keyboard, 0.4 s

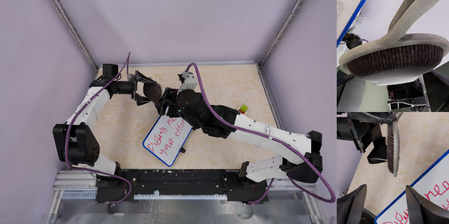R -39 537 343, -54 36 76, 79 53 32, 55. L -93 576 432, 95 28 14, 16 -83 54, 81. Camera 861, -4 87 49, 100 4 0

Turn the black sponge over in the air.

R> a6 f11 w17 L> s1 x41
